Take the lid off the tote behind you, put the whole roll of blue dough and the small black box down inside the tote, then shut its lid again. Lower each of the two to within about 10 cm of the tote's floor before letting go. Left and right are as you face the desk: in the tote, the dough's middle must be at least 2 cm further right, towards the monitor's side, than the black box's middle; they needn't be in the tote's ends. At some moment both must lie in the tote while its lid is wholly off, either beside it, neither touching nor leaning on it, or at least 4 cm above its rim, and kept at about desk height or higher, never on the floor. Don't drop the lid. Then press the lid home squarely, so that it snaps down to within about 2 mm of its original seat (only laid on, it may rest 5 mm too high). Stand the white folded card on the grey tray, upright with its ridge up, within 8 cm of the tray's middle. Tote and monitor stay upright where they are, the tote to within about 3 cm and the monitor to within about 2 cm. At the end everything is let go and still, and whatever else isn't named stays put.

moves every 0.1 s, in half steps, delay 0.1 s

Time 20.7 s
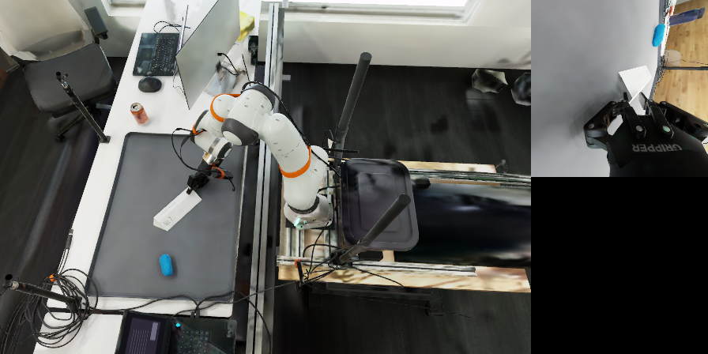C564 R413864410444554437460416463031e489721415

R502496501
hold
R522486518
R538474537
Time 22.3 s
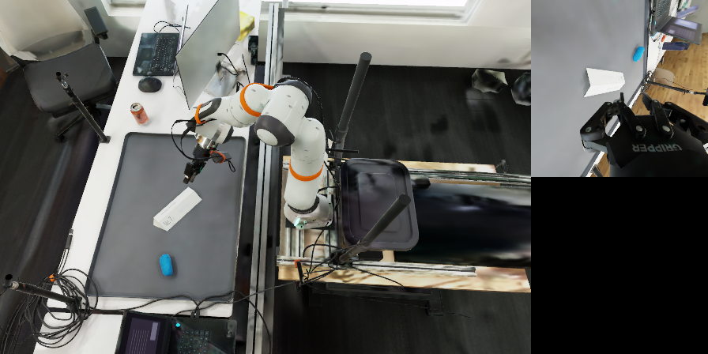C564 R418826403457561434480422441046e519702401

R529414387531456500500
R529416391532456501500
R529418394532458501500
R530420397532458501500
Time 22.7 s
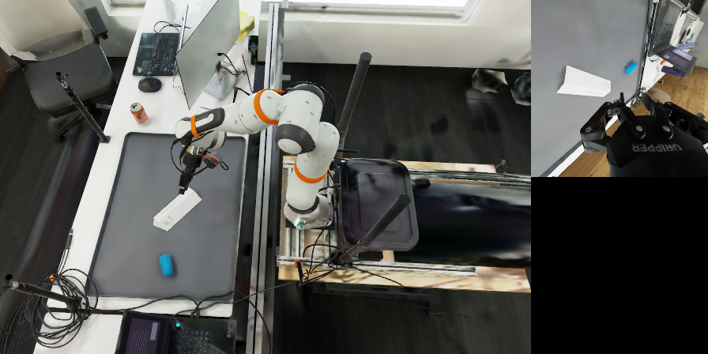C564 R418814386470570435498432427046e529699393

R526422399532458501500
R523422401531458503500
R517420403531458503500
R517444433522472499500
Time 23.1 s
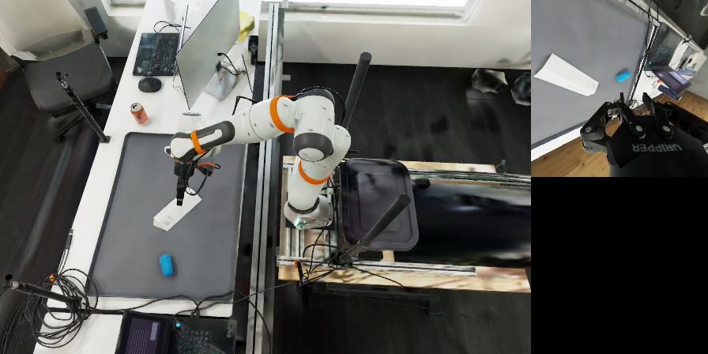C564 R419802370480579442519445419046e538698388

R519466465513484494500
R521488492507494492500
R523498505503498490500
R523500505502498489500
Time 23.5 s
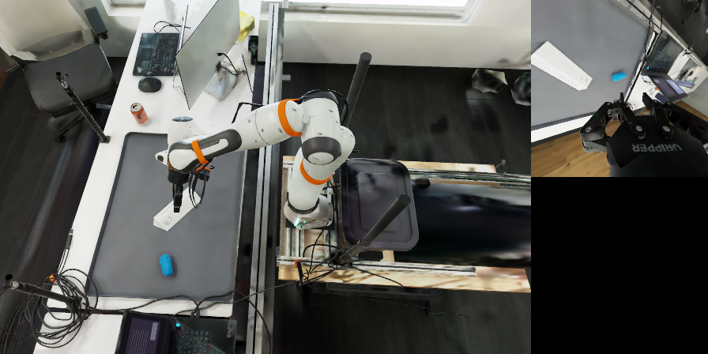C564 R418798365482582445525450417046e540698386

R523500505502498489500
R517498503500498493500
R511494502
R505494499
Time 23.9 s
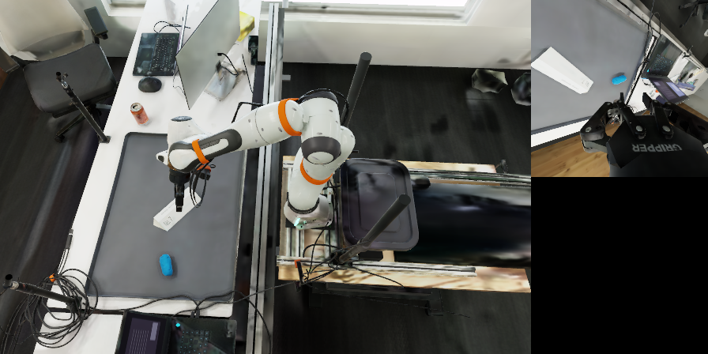C564 R421799366486582445524449417046e541698387

R504494498
R502496497
hold
hold
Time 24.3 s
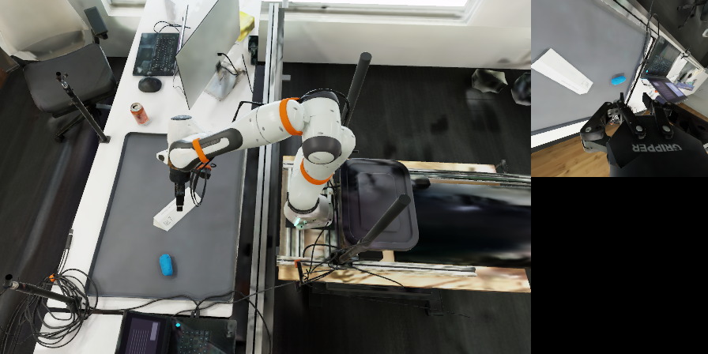C564 R421798366486582445524449417046e541698387

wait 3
R502504489503498499500e497500498
R507504462505486496500e490500497
R517506419510468495500e478500494
R528508369515450490500e462500489
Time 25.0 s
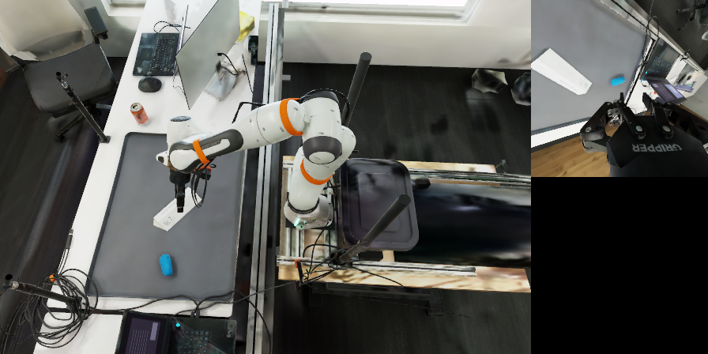C564 R423798362490584446528450418046e541698386

R544510323522430487500e446502486
R566514287525414485500e426504479
R592514264529398483500e413508473
R622508253533388485500e404512465
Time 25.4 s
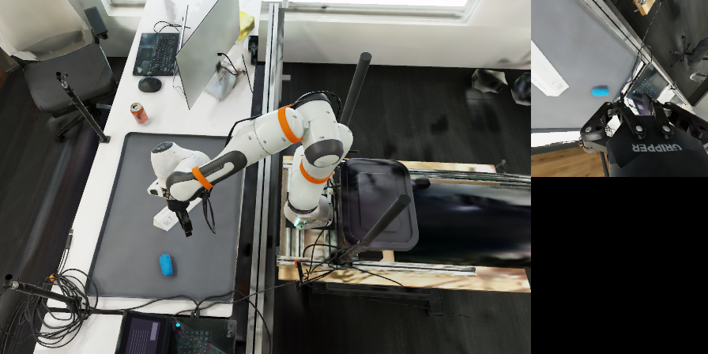C564 R435799334516590460557458429046e537698383

R652498250534378486500e400516456
R606496326522412490500e418514466
R624484330523410493500e419518460
R649468336524398496500e419524453
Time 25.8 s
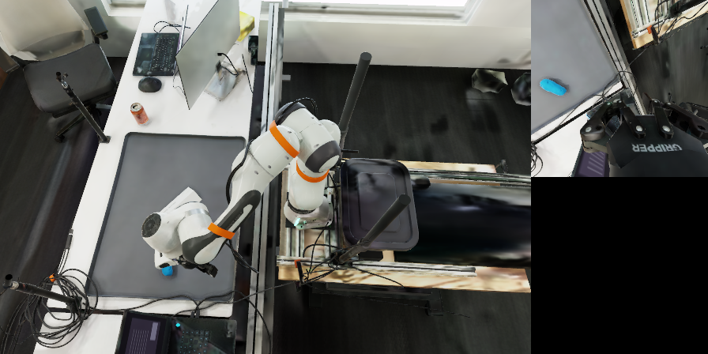C564 R458798302533594491586466461046e529700377

R693444318525382501500e415530439
R648452353516412500500e431526451
R662432357511412505500e435528444
R670408371509408508500e436534440
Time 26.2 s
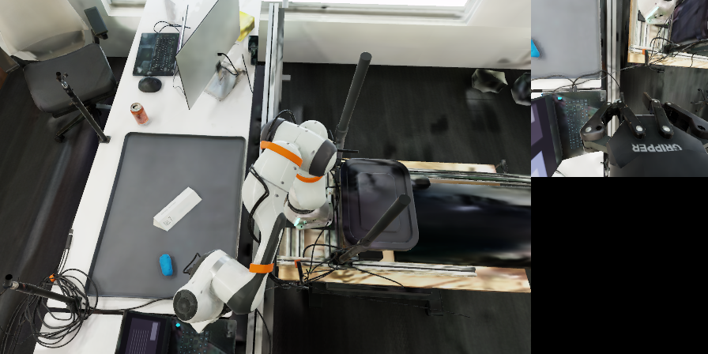C564 R486790281525595521596474505046e524702370

R696376366504398512500e434540427
R651400395500426504500e444534442
R651382405492432505500e450536439
R644362421488436504500e452540436
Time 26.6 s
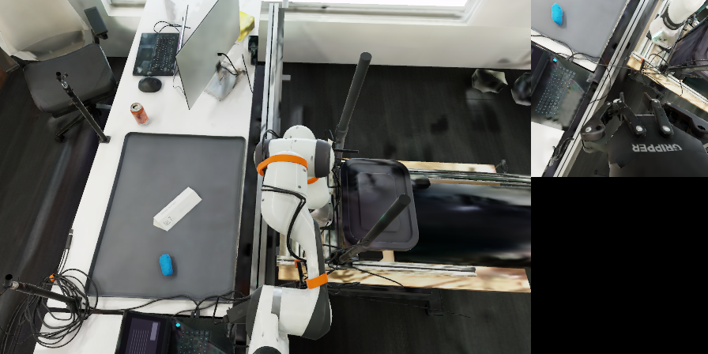C564 R512774266501595531587484546046e521705363

R654336427482434503500e452544429
R656318440477440500500e459546426
R635318458475452492500e468546426
R603332476474462484500e470546430
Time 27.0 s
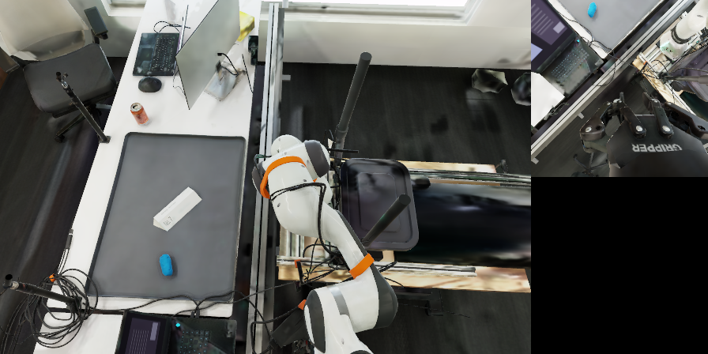C564 R534748258481596519569499572046e519708356

R571354487480472476500e472546434
R546380493484480472500e475544438
R530406497488484469500e481542442
R522430499493488470500e486536449
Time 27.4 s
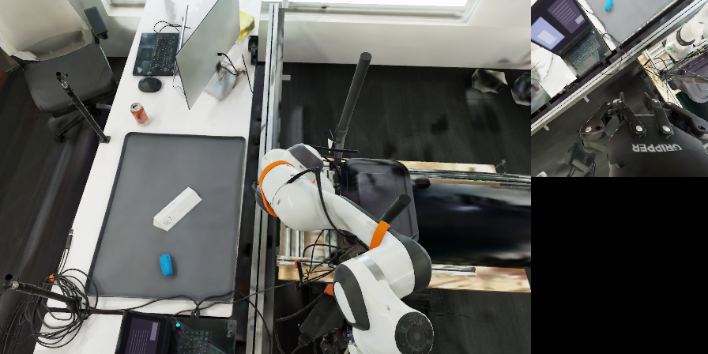C564 R541727258482598506562506579046e518712350

R517452499496490472500e490530459
R515468498498492476500e494524468
R516482496500492481500e498518476
R518490497500492484500
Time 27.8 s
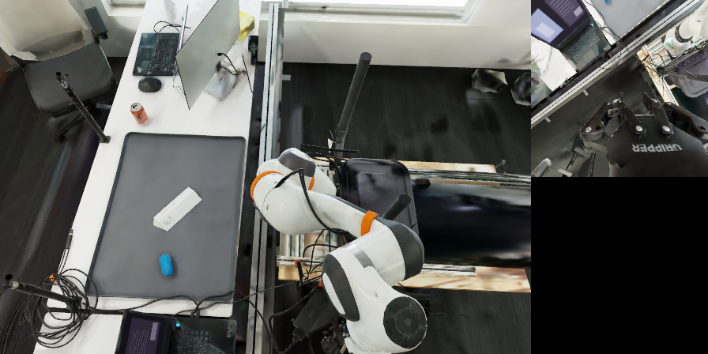C564 R541721259489599504561503579046e517715346

R518492497500492488500
R517492499500492488500
R515490498499492490500
R515490498499492490500
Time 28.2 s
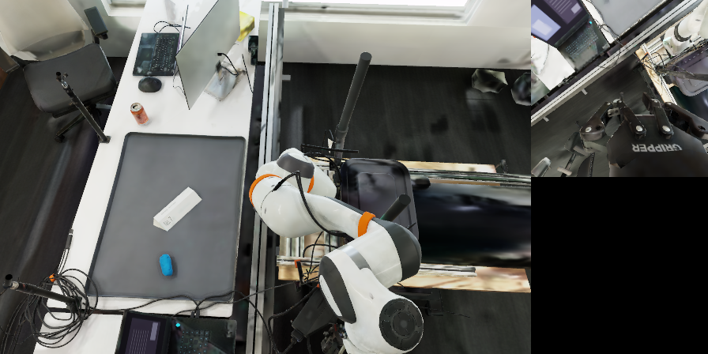C564 R542721259491599504561502579046e516716345

R513492498501494491500
R507496500500494493500
hold
hold
